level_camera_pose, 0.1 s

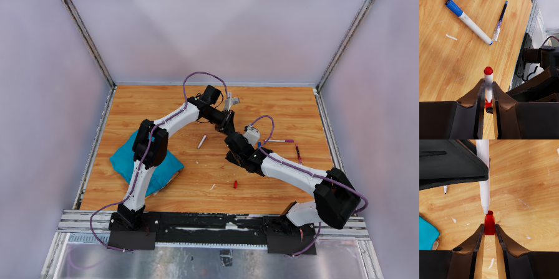R 75 873 442, -15 72 68, 87 42 -26, 12. L 96 843 514, 85 48 -22, 30 -78 -55, 8. Camera 970, -1 86 51, 100 1 0
R519718361485572568587542474012 L524711378585548478530422445008

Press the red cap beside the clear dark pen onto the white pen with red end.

R518717362485571569587543474000 L524711378585548478530422445000
